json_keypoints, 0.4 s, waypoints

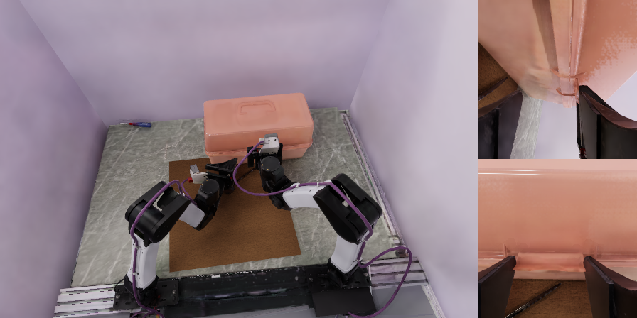R 438 -107 149, 99 4 -11, 4 -100 1, 67. L 404 2 105, 95 -30 -13, 11 -7 99, 56. Camera -117 5 946, 55 -3 -84, -8 -100 -2
{"right": {"points": [318.4, -111.1, 162.1, 435.9, -62.9, 148.2, 439.3, -150.2, 149.0]}, "left": {"points": [290.4, 38.3, 120.0, 408.2, -0.1, 142.6, 399.6, 4.9, 66.9]}}

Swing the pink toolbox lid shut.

{"right": {"points": [319.5, -109.3, 159.8, 438.4, -72.5, 147.6, 439.3, -142.9, 147.6]}, "left": {"points": [290.6, 40.4, 125.2, 406.5, -0.2, 152.2, 400.3, 2.2, 77.0]}}
